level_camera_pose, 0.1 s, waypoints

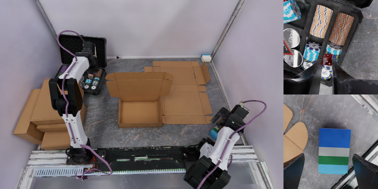R 460 789 305, 47 78 42, 67 -1 -74, 84. L -305 733 648, -21 81 55, 97 11 21, 15. Camera 866, 1 84 54, 100 -1 0
R615697326547578542567499426084 L424683412479581555597511521015

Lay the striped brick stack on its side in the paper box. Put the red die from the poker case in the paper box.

R615698326548577543567500425084 L430678406477580555597511523000
